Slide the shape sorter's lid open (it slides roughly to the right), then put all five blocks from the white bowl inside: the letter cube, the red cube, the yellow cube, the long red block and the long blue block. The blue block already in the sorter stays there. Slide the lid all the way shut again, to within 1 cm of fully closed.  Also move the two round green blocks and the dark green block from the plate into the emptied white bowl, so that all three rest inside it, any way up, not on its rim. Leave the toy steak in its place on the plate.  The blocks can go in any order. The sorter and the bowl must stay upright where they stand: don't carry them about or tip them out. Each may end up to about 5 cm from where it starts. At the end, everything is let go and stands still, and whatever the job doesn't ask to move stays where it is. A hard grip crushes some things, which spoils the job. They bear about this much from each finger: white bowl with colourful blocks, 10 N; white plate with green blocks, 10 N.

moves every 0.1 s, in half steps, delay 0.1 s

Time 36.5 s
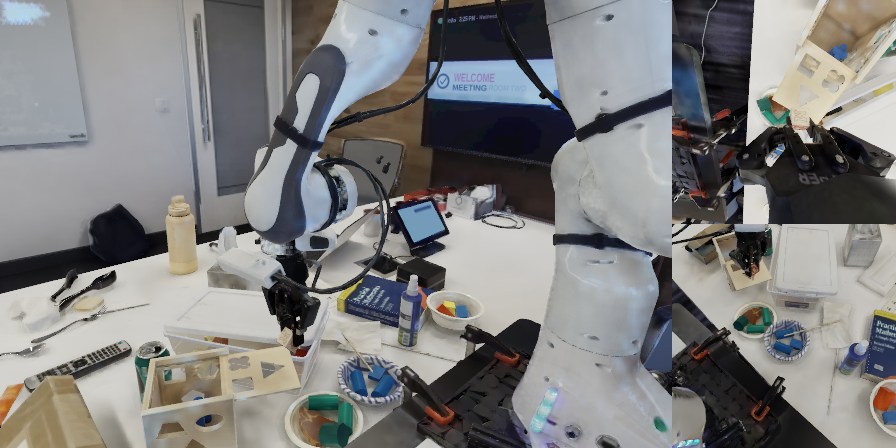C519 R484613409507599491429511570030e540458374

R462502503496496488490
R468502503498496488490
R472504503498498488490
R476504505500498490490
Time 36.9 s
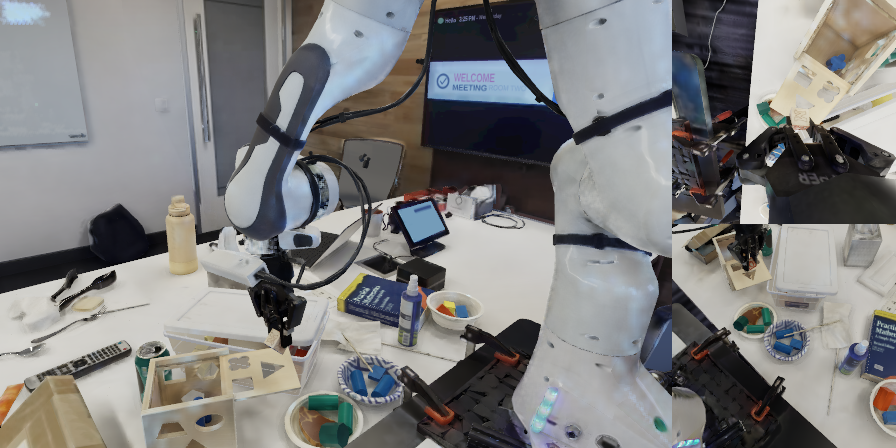C519 R479613407510599488428515567030e537460374

R478504505500498490490
R480504505500498490490
R482502505500498490490
R486502507500500490490
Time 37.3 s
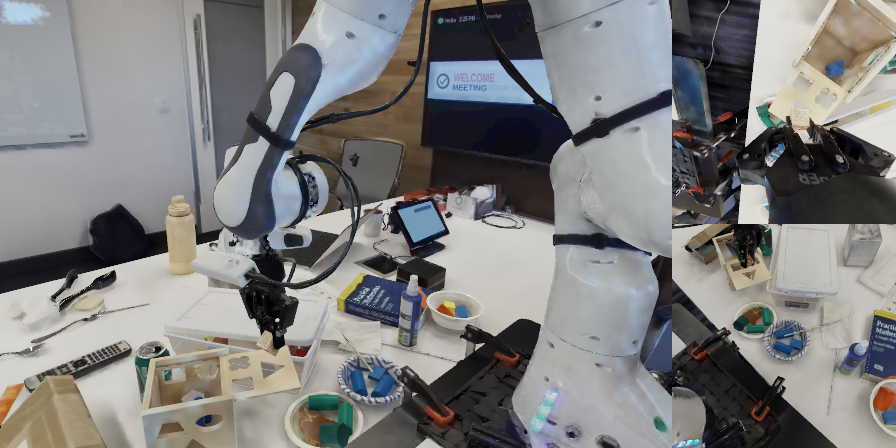C519 R476613405512599487427517566030e536461374

R492504512502500490490
R495504514502502492490
R497504514502502492490
R500504512502502492490
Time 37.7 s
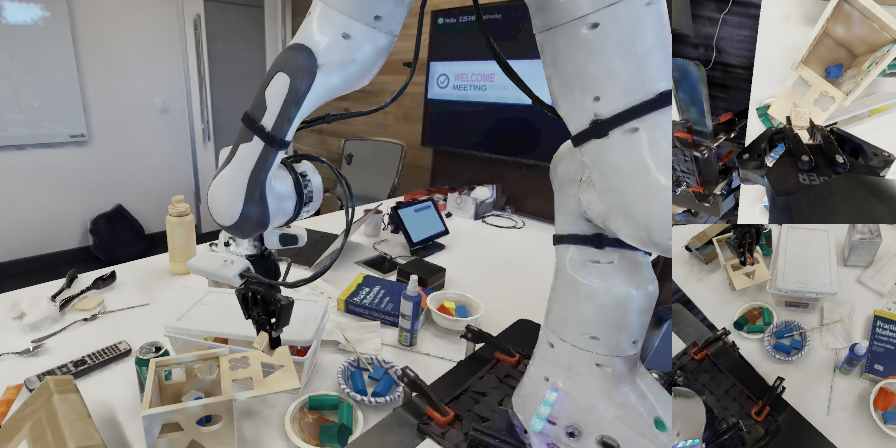C519 R474613405512598487426518565030e535462374

R500504512502502492490
R498504512502500494490
R500502512
R500502510
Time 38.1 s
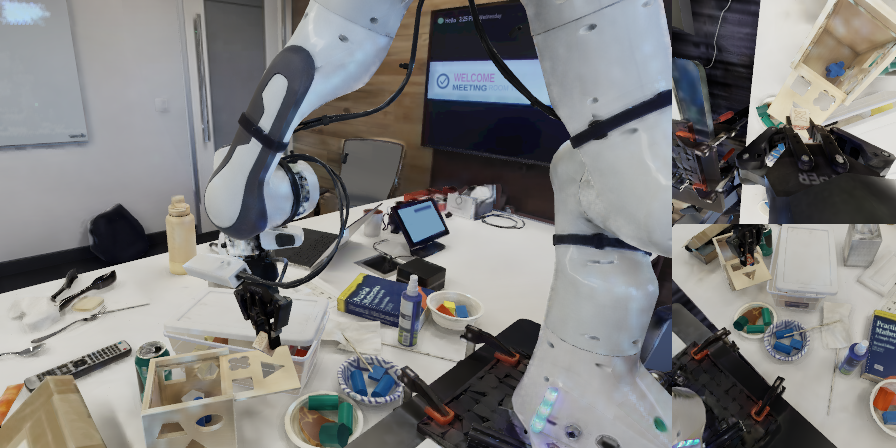C519 R474613406515598488427519566030e534463374

R502500508
R502498504
hold
hold
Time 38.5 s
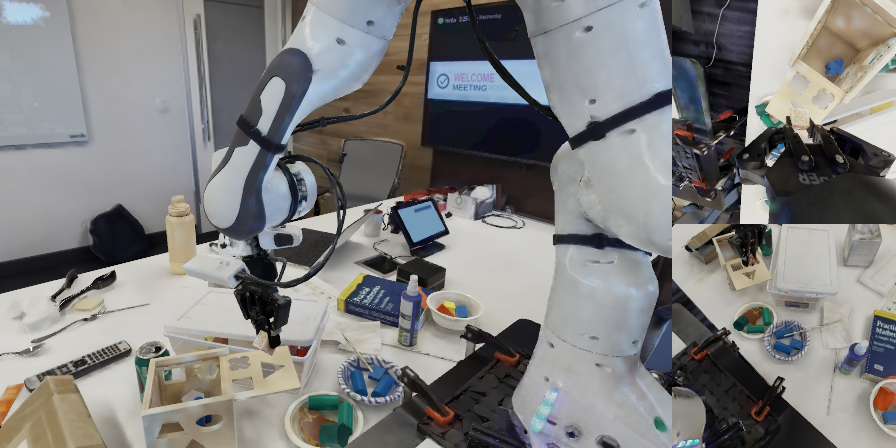C519 R474614407516598488427520566030e533463374

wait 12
R477496485496496496490
R453494474492492494490
R427494465488488492490
R411500463488486490490
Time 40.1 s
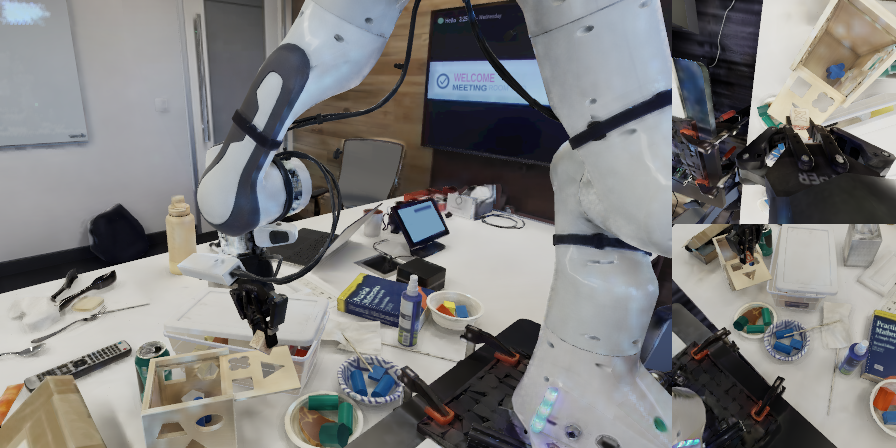C519 R472612404518597486426523564030e533464374

R403510464486486487490
R403518466486486487490
R401528468485486485490
R401536468485484485490
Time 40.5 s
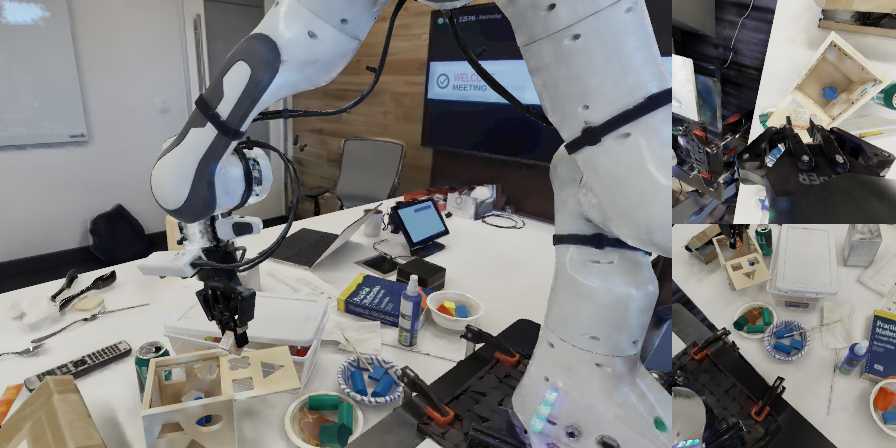C519 R460608397524595481424531557030e528468373

R411560471484486487490
R421582473486490491490
R447606480490494494490
R467618485492496496490
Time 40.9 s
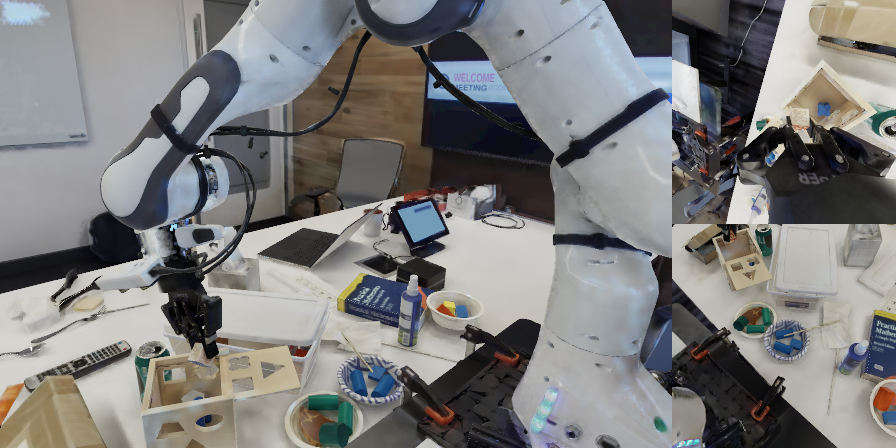C519 R449612393531593478422538550030e520478374

R480624487492498498490
R486622489494500502490
R484616489494502504490
R482608489494504506490
